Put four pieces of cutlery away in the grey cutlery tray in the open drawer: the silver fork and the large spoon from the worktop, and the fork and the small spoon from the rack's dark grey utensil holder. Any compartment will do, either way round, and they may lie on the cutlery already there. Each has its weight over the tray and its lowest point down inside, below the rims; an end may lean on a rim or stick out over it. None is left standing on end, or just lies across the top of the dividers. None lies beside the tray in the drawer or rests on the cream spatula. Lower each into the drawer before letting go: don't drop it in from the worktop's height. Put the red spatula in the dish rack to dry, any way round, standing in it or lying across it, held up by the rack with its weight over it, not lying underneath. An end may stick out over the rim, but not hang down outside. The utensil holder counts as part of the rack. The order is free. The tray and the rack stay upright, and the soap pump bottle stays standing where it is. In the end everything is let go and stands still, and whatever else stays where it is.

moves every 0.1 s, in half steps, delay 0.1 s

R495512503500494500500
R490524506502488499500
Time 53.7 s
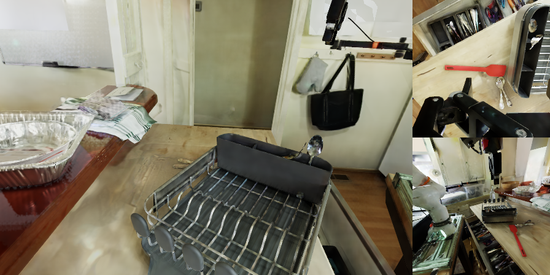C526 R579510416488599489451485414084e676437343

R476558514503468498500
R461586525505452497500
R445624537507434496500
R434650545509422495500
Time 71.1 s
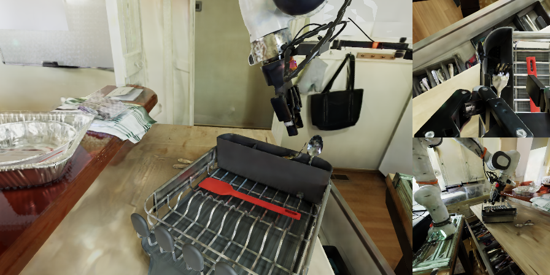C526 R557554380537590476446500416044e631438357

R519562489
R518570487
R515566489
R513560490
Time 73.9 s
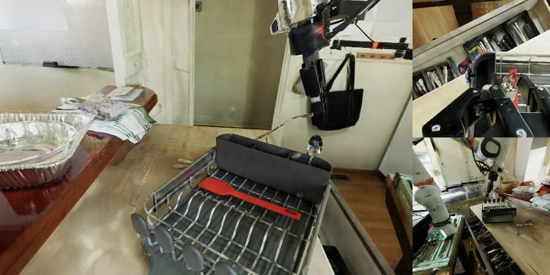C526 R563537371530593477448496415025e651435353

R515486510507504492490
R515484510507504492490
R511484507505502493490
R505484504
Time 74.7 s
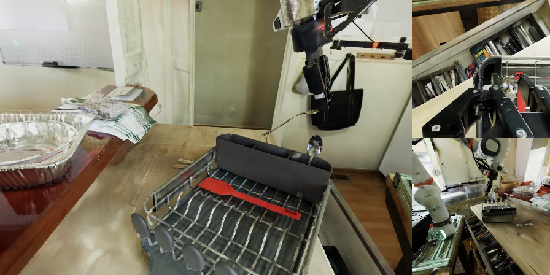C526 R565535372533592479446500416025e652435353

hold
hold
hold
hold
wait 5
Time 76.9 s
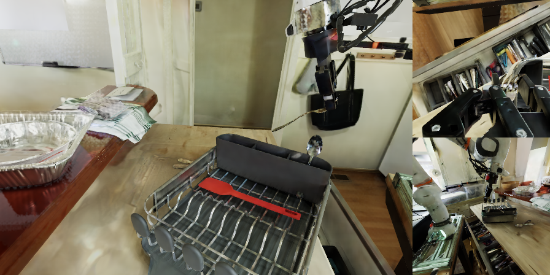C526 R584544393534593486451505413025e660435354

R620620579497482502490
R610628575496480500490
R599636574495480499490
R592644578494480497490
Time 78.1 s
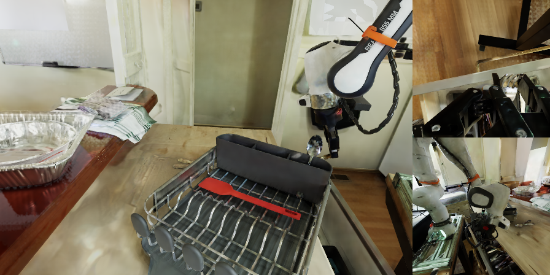C526 R608599426531595494476502403025e627444372

R457636557503488529490
R454626545504490528490
R447626536505494532490
R439630531505496536490
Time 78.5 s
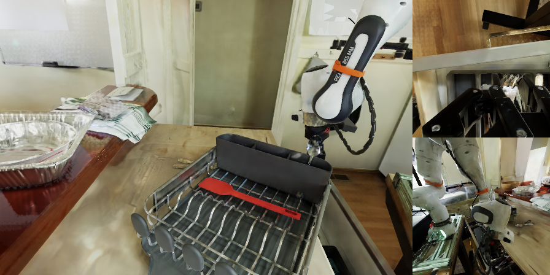C526 R602616431520598497481501402025e616454382

R433634528507500540490
R432636526508502542490
R440622523508504537490
R448608521506504534490
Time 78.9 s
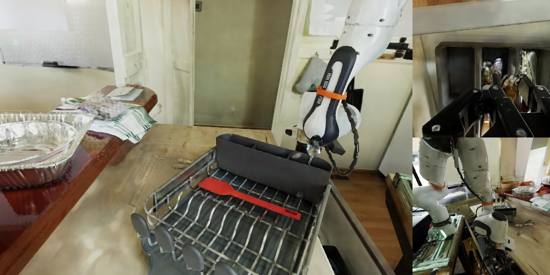C526 R592635433502600499483500402025e613467398

R461578520505504525490
R470552520505504520490
R480526517505502513490
R486506512505500509490
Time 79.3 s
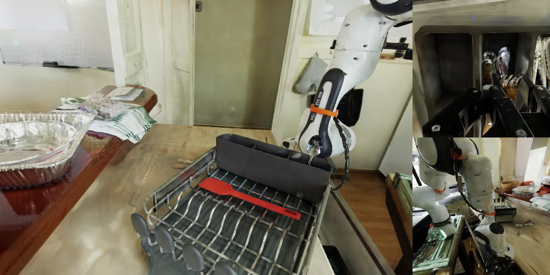C526 R587646435493600500481498402025e616478409

R493496511506500506514
R496492509506500506511
R500492507505500504510
R501492506505500504500
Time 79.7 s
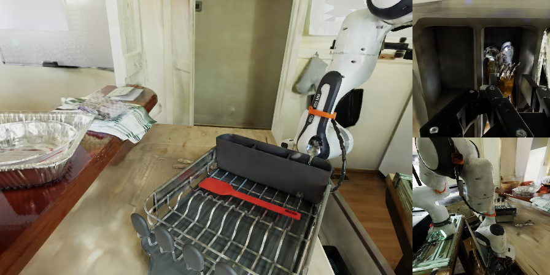C526 R586646436491600501482499402036e616480410

R504494502
R506494499
R507496496
R507498496
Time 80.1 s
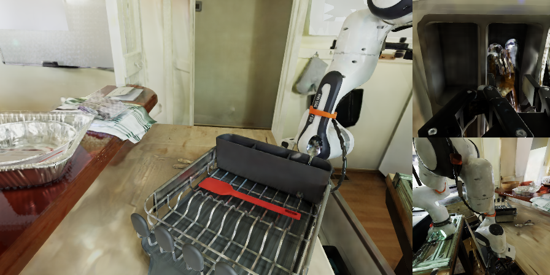C526 R586646436490599502482500402035e617480411

R502498496
hold
hold
hold
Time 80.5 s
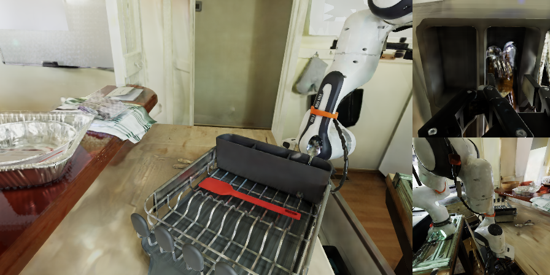C526 R586646436490599502482500402035e617480411

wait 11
R502480499
R503464498
R510444497
R517430493
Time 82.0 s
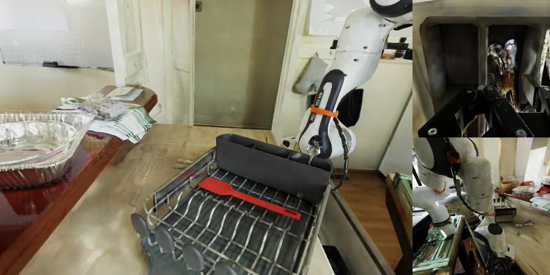C526 R586643437489599503481501402035e618477409

R527404482497496499500
R538382471495494499500
R539352452495484491500
R539326436496474486500
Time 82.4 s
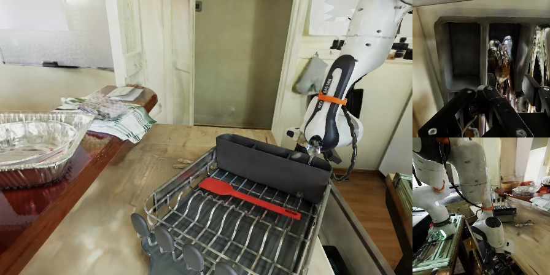C526 R589627435490599503485502401035e622462398

R525312416499464478500
R515304403502458471500
R503304390505454465500
R494308383508454463500
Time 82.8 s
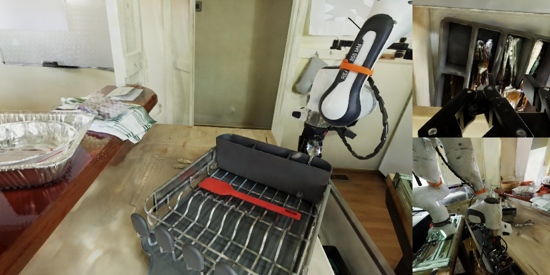C526 R589605425502600503506502400035e630446378

R494316386515452461507
R495320396519452461507
R493326405525450463512
R487330406529448462507
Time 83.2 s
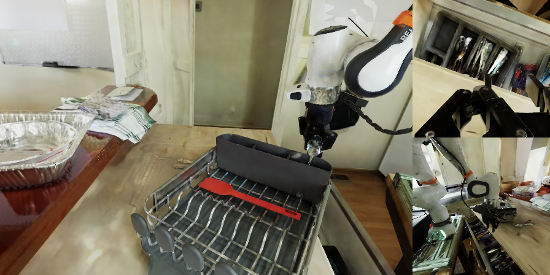C526 R585576404521597513538504408046e649436354

R479338408533446462513
R468344412538444462508
R450364418542444464509
R435384420544444465500
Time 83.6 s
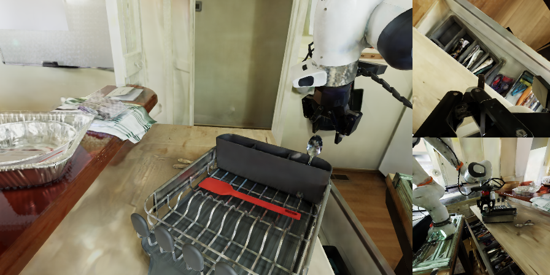C526 R581558389530590532563507422057e659435344

R427428429544450465500
R422466437544454468500
R427508454540464470500
R433538467535472473500
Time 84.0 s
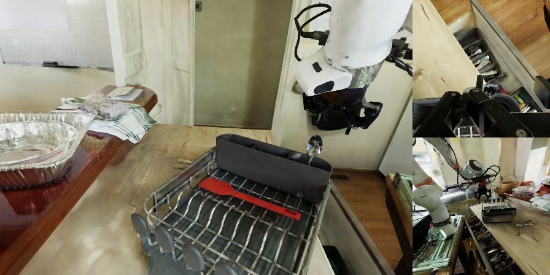C526 R574549375530577557583509445060e656435341

R445544485529484478500
R453540495521490485500
R461522504516496491500
R466506508512500497500
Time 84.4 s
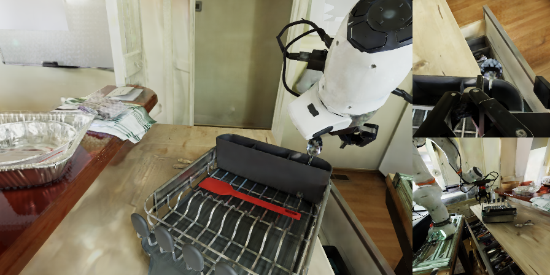C526 R570557372531568566588504454060e643435343

R471494510512502500500
R474488511511502503500
R476488510511502503500
R477490511509502504500
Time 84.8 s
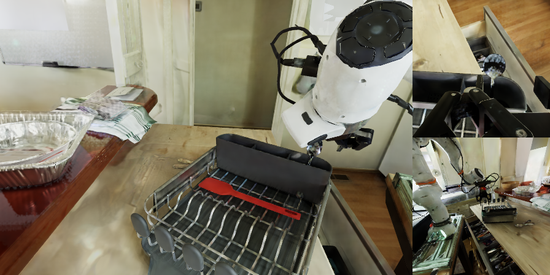C526 R569556372532567567588505454060e640436344

R481494507508502502500
R487500505
R494502501
hold
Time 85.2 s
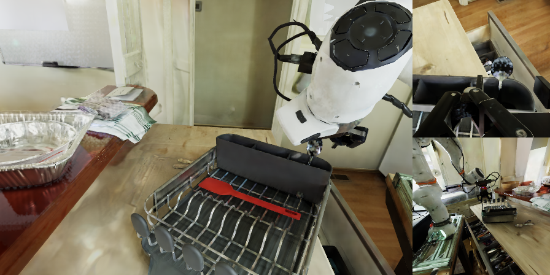C526 R566556373532565569588507453060e638436344

hold
hold
hold
hold
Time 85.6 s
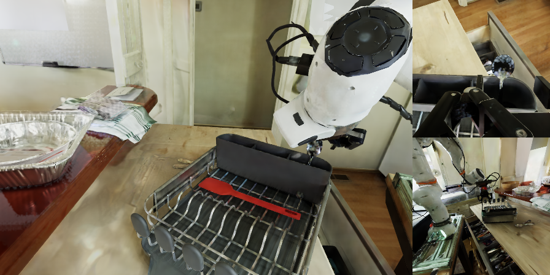C526 R566556373532565569588507453060e637436344

hold
hold
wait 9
R503502501
hold
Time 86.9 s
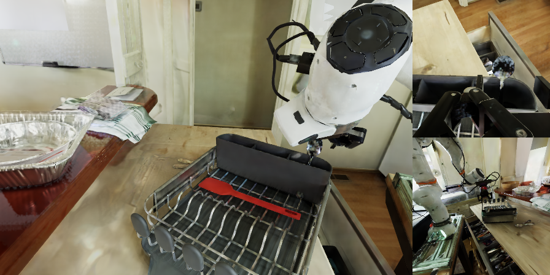C526 R566555373532565569588508453060e637436344

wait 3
R502506503
R503510510
R509522523
R511532535
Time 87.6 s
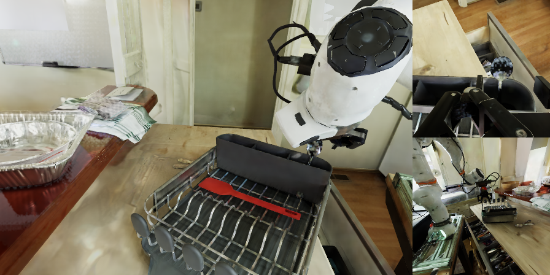C526 R568556374532564570588507453060e637436344

R513542546
R513550550
R510550545
R507546540
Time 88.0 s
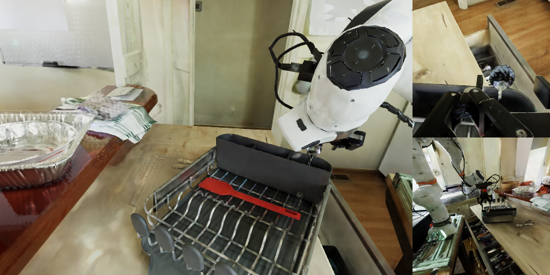C526 R571560380532564570589506454060e637436345

R501540530496502505500
R497536523496502505500
R495528515
R492524509
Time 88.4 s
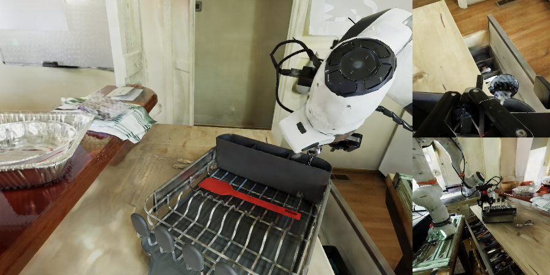C526 R572563383532564570589506454060e637436346

R491522508498502504460
R491522508498502504460
R491522508498502504460
R490522506498502504460
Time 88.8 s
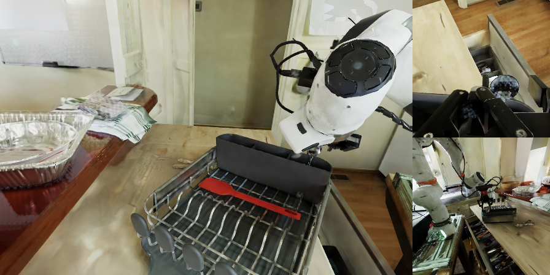C526 R572563383532564570589506454038e637436346

R492520507498502504461
R493516504498502504468
R494500501498502501469
R493484500498502501469
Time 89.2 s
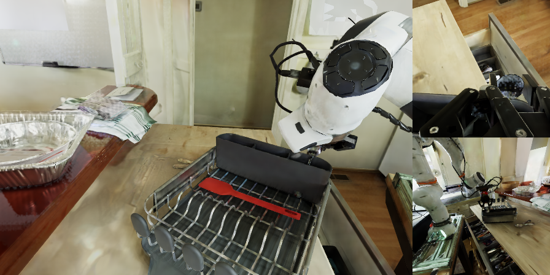C526 R572563384532564570588507454031e637436346

R495446499
R495406499
R497370499
R503346498
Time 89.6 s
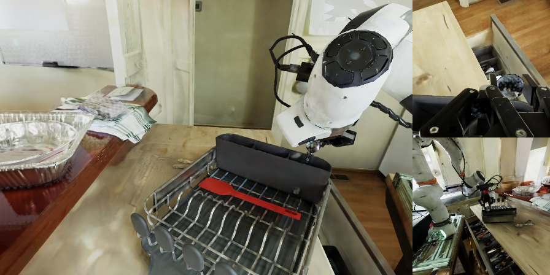C526 R570557384531565570588508453031e641436345

R508352493
R513368490
R515400486
R516426484495500496490
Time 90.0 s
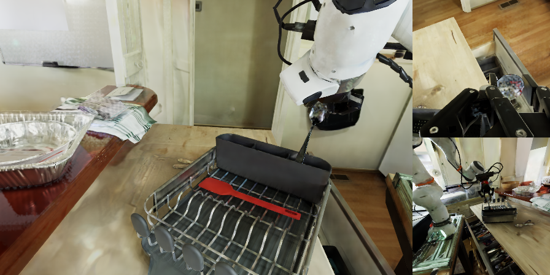C526 R569538386530565570588510453031e652435342

R513452483495500496490
R513470483496500493490
R513478486496500493490
R512482484496502493490
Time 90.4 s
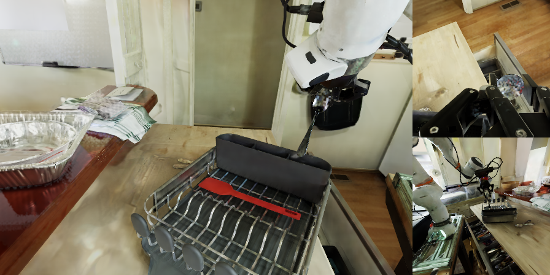C526 R570535385529565570588510454031e656435341

R512484484496502493490
R512484484496502493490
R506484487495500496490
R504488491
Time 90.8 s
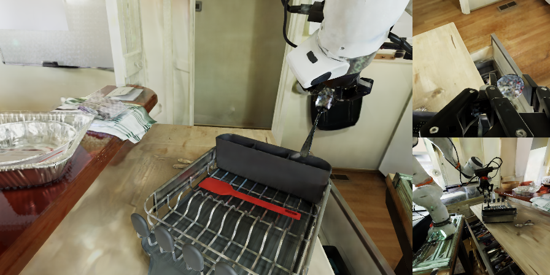C526 R571534384531565569588507453031e656435341

R502492496
R503496501
hold
hold
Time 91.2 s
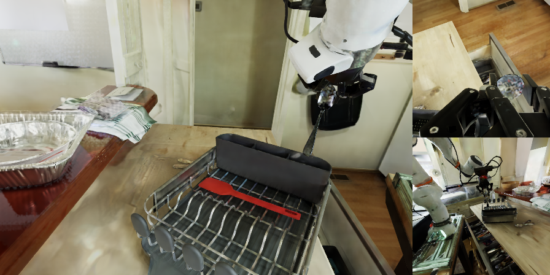C526 R571532383531566569588507453031e657435341

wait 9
R509500508498506501490
R519498517495512503490
R549498541489530509490
R577498564485546514490
R598516582482562517490
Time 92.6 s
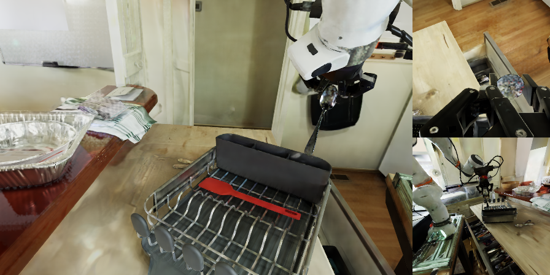C526 R576533387537569562583506444031e659435342

R610536586483570519490
R607578577486572520490
R596616567489572520490
R583650556490570519490
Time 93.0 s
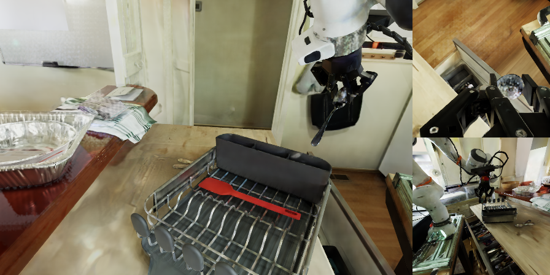C526 R594543401550578536554504416031e660435344

R574668547491568517490
R561680541492566514490
R551686540492562514490
R538684538495558515490
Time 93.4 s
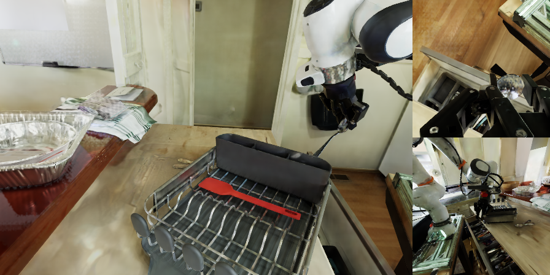C526 R604565407552583518529503404031e652435350

R529678538495554515490
R517668537496548516490
R504662535498544520490
R484662537499538526490
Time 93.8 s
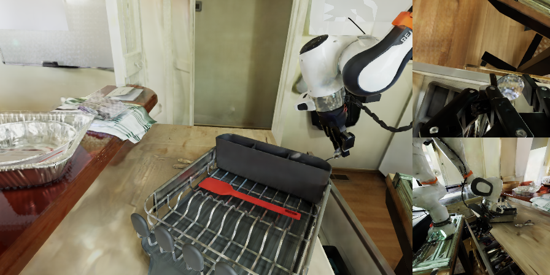C526 R609589411546589503505501400031e638438363

R469662539500534532490
R457654537501528534490
R451646535502522536490
R442642531503516537490
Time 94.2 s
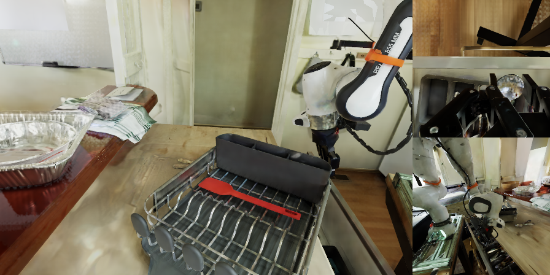C526 R604609415529596497491500400031e625446376

R434642527504512539490
R427646522504506542490
R422650517503502545490
R427640514502500543490
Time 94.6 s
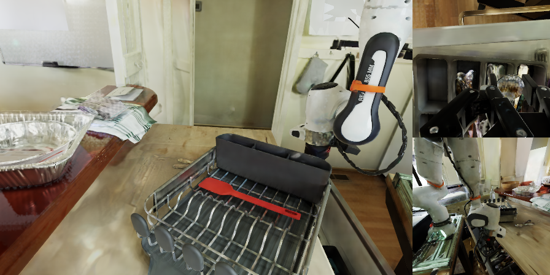C526 R595627419509600500486502401031e615459390

R434628513502500538490
R448600510501500530490
R455576506499500522490
R466548501499500514490
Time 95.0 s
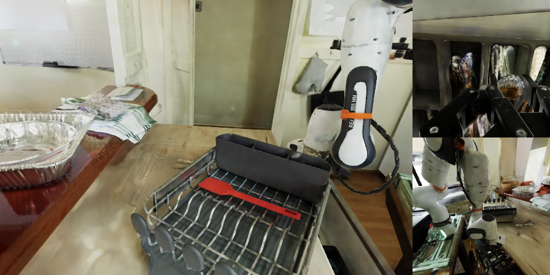C526 R589641420494600502486501401031e610473401

R472528500499500510490
R480516498500498507514
R484510496499498505510
R485510495499498505510
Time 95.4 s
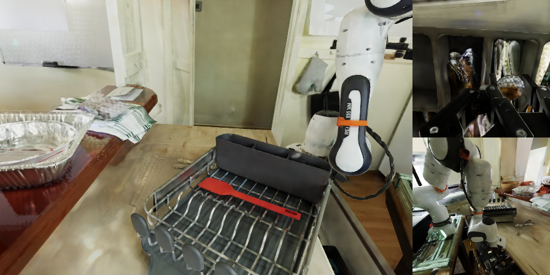C526 R587643421492600502486501401036e609477404

R487510494499500505500
R490510494
R495510496
R499508498
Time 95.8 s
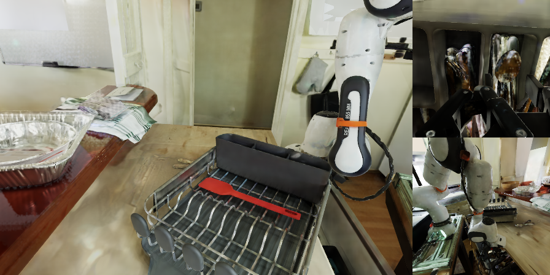C526 R585644420490600502486500401041e609478404

R500504500
hold
hold
hold
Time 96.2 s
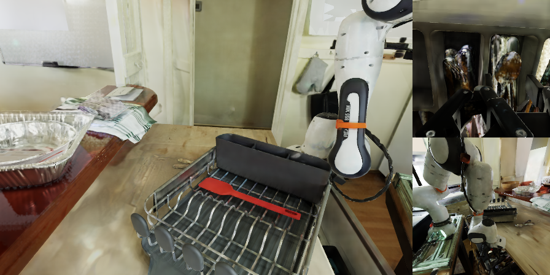C526 R585645420490599502486500401041e610479405

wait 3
R502480499
R504464500
R509442499
R516422495498498501500
R527394491497498502500
R538370490495498503500
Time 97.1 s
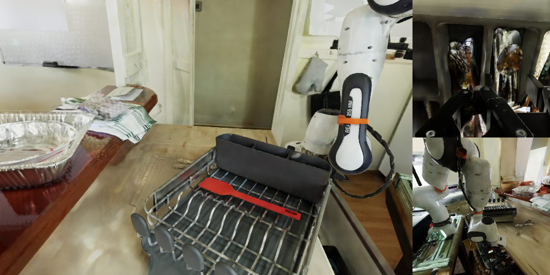C526 R584637422486599502486500401041e617471404

R529340495492498502500
R517316497491498501500
R495322503491496496500
R482338508492494493500
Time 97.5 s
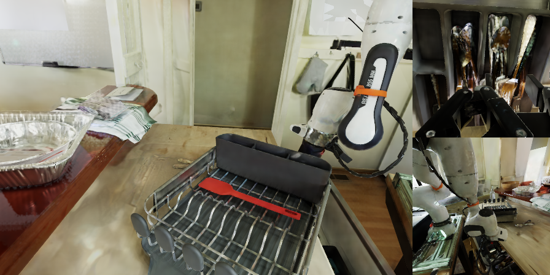C526 R582618422481598497486494401041e633459401

R449366509490492490500
R419390508487492489500
R379414510483494491500
R350428513482494492500
